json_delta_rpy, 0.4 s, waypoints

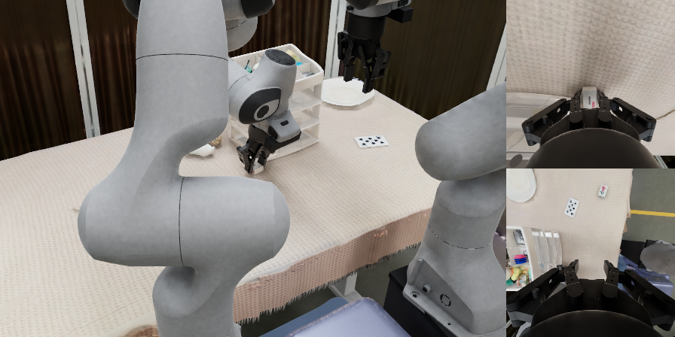R 347 -245 289, 5 -3 -100, -99 -13 -5, 53. L 501 -73 21, 24 7 -97, -26 96 0, 33. Camera -454 363 734, 75 -34 -57, -41 -91 0

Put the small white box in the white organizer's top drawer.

{"right": {"position": {"x": -2.0, "y": -0.6, "z": 0.9}, "rotation": {"roll": -0.1, "pitch": 0.2, "yaw": 0.1}}, "left": {"position": {"x": -0.6, "y": 0.1, "z": 1.2}, "grip": 0.51}}
